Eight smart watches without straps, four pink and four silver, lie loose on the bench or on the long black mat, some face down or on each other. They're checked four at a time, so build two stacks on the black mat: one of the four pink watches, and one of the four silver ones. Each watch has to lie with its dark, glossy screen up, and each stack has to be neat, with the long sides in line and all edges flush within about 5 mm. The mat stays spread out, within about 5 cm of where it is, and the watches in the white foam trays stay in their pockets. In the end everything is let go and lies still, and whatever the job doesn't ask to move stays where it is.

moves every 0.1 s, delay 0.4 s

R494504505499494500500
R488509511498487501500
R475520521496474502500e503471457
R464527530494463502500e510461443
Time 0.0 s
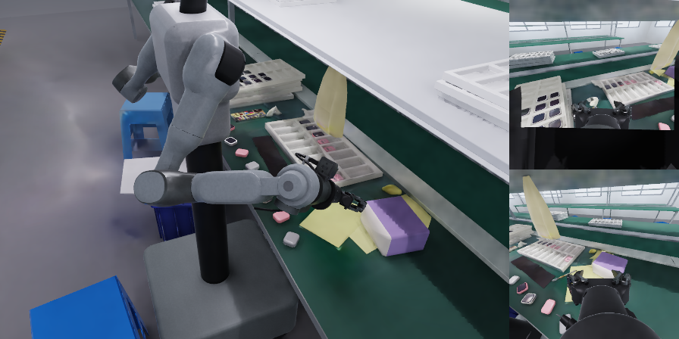C536 R569674447560557556569498428090e440653434 L486670653581559499497502400090e382651585

R454535534492461504472
R453535538492461503472
R453533542494467502480e521471465
R454530543494473502495e518470468
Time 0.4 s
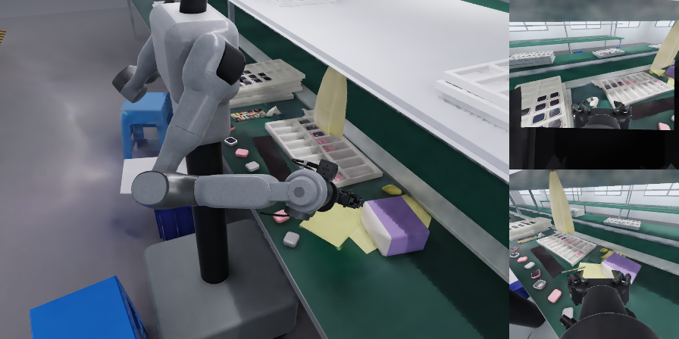C536 R563679455543559568586495449090e442648425 L486670653581559499497502400090e382651585

R450529545495480503500
R452526547496486501500
R452523550498494501500e490484493
R452520553e483483495
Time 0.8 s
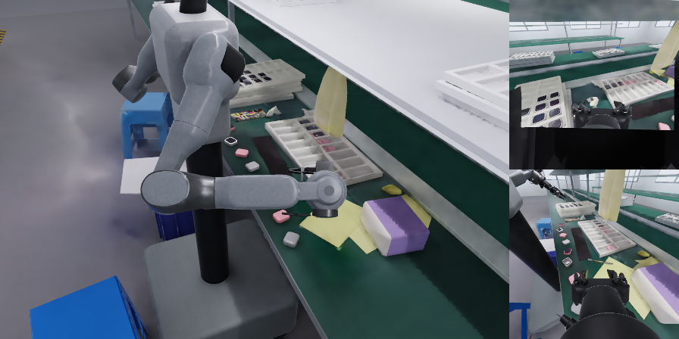C536 R546692472506567574600494497063e449637410 L486670653581559499497502400090e382651585

R447521550499504502500
R451518553501510502500
R453514552502512502500
R459512548502512502500
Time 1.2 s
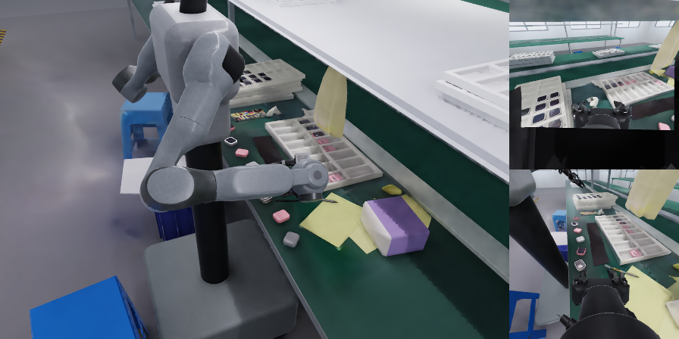C536 R529702492495571571599495512063e447632407 L486670653581559499497502400090e382651585

R471506534503508502500
R482502520502505502500
R494501507
R496499503
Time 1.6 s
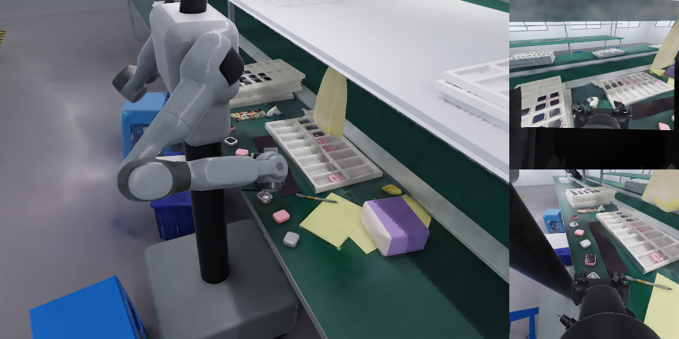C536 R512711511504572570600495499063e434630414 L486670653581559499497502400090e382651585

hold
hold
hold
hold
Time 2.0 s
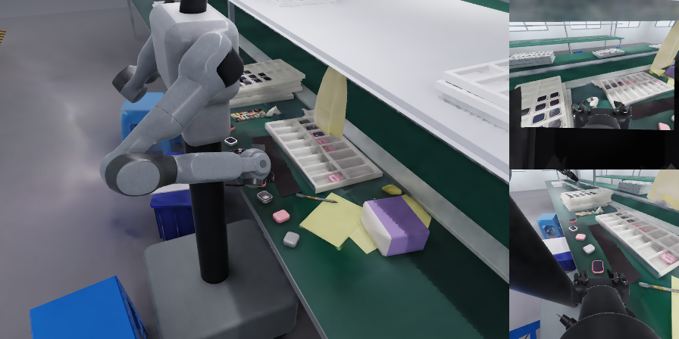C536 R506712518508571571600497492063e426629419 L486670653581559499497502400090e381651585

R501504505 L497506493500503501500
R502508509 L494512486501507501500
R503516517 L487526470501514503500e475477499
R504522522 L481537457501519505500e468468501
R503518520 L476544451501522507472
R503512514 L477543448501523506472
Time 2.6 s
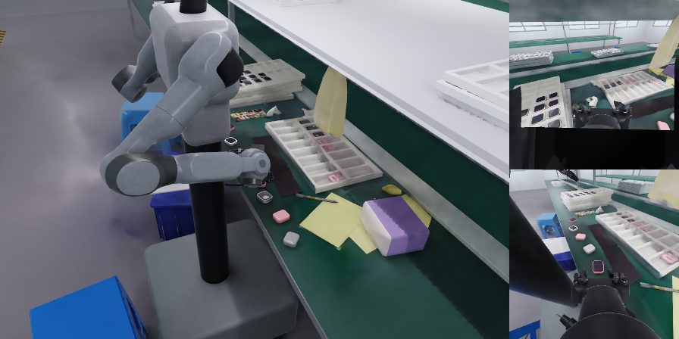C536 R506713519508571570600497492063e426630420 L485671652580559497494503400090e380650585

R502506507 L477543449501523505482e478470511
R501503503 L477543448501523505500e478466519
R501501501500500500462 L474544449501522507500
R501501500500500500462 L476542449501522506500
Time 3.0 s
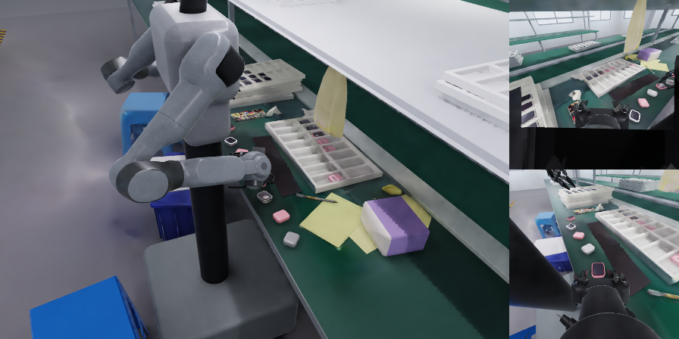C536 R507720525508571570600497492063e429637423 L477685635573564477465505406073e371640585

R501501500500500500473 L484530462501517504500e495484520
R501501500500500500484 L489520474500511503500e495483521
R502489501500499500484 L493510487500506502500
R503476502500498500484 L497504495
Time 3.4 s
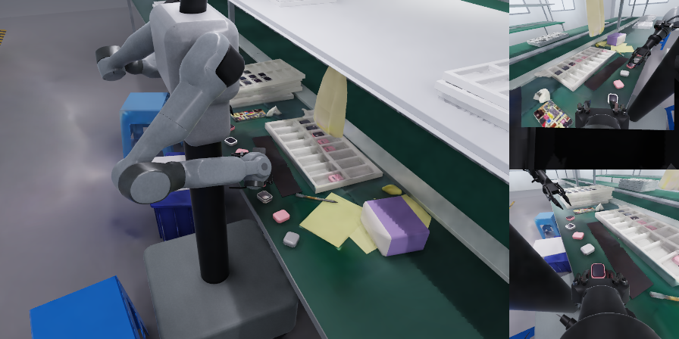C536 R507721527508570571600497492047e429638424 L467703615556570457436504423063e365631590

R520478510501489499490
R534488517501482499490 Le497491508
R553495522500477497490e593554511 Le497489510
R557497526500474497490e606548521 L497501499
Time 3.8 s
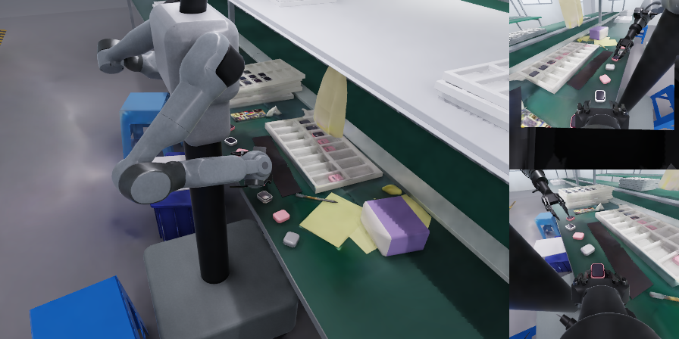C536 R507719527507571570600498493042e432640424 L464710606547572450426502433063e363626596

R549497519501482496490
R532497510500490497490
R510499504500496499490
R504499502
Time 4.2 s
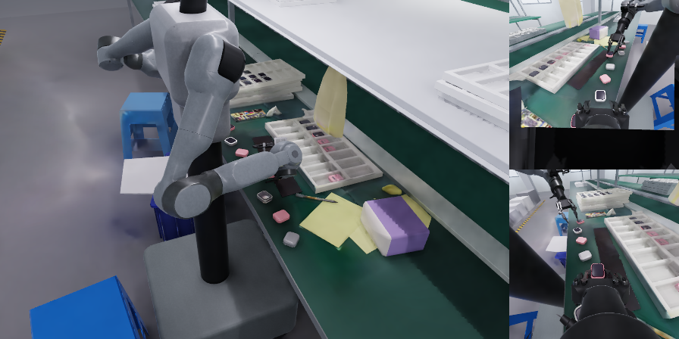C536 R518715535485570570598500520042e455653425 L463710607547573450426502433063e363625598

hold
hold
hold
hold
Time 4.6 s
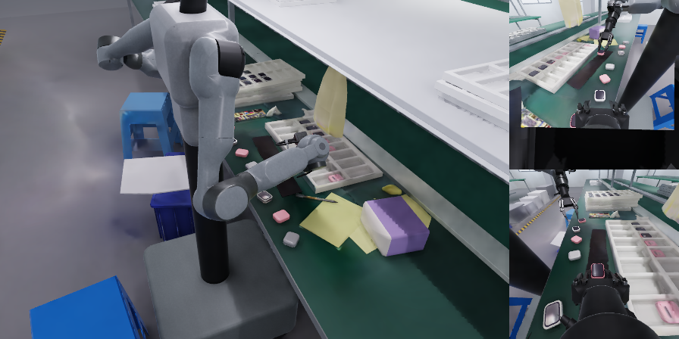C536 R529714539479570568594496533042e474660429 L463710606547573450426502433063e363624598

hold
hold
hold
hold
R497507507 L503504496
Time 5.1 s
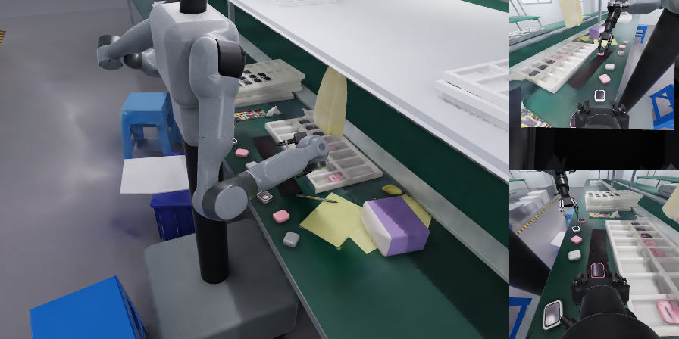C536 R529714539479570568594496533042e474660430 L463710606547573450426502433063e363624598

R495514515499499501490 L506508493
R495514512 L513514486
R500509506 L517520482
R502506502e493505509 L516519481
R501503502e493505510 L513516484
R501500503 L508509491
L504503497
